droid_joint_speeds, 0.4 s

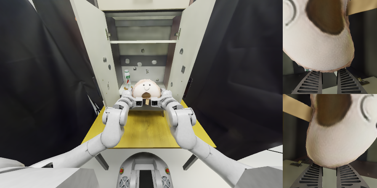R joints -66 -33 -46 -143 -109 -49 69, 418 -124 428, 97 -2 -26, 26 7 96, 40. L joints 62 38 49 -144 101 53 -64, 427 104 426, 97 -6 -25, -25 8 -97, 41. Base. Camera -110 27 755, 84 0 -54, 0 -100 -1

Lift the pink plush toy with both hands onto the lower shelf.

[0.19, 0.12, 0.17, 0.26, 0.28, 0.12, -0.03, 0.67, -0.25, -0.09, -0.12, 0.25, -0.35, -0.09, -0.02, 0.65, 0.000, 0.000, 0.000]
